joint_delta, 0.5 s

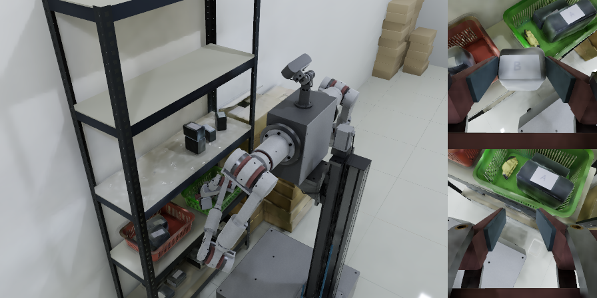R joints 103 -61 -127 -116 21 76 20, 345 -189 -211, 48 23 -84, 43 -90 0, 42. L joints 69 74 -25 -108 -6 72 -35, 421 101 -189, 49 -32 -81, -57 -82 -2, 58. Camera -543 1270 1145, 48 -67 -56, -81 -59 0

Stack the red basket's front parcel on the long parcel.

R500495498500494502502501 L399608493389366747553459
